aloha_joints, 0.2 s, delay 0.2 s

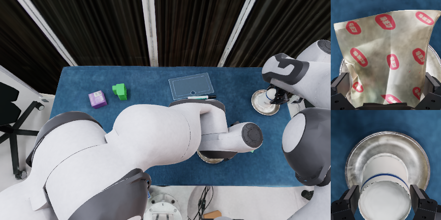R joints -12 32 -12 -109 10 140 13, 576 -505 81, 0 0 -100, -100 -2 0, 60. L joints -28 37 -28 -114 40 141 -69, 350 -234 34, 11 7 -99, -86 -50 -13, 85. Camera 185 -20 861, 37 0 -93, 2 -100 0
[-0.485, 0.648, -0.485, -1.989, 0.702, 2.467, -1.207, 1.00, -0.212, 0.559, -0.210, -1.906, 0.174, 2.448, 0.234, 0.70]

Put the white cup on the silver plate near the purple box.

[-0.491, 0.657, -0.479, -1.982, 0.709, 2.470, -1.211, 1.00, -0.212, 0.560, -0.210, -1.906, 0.174, 2.448, 0.234, 0.70]
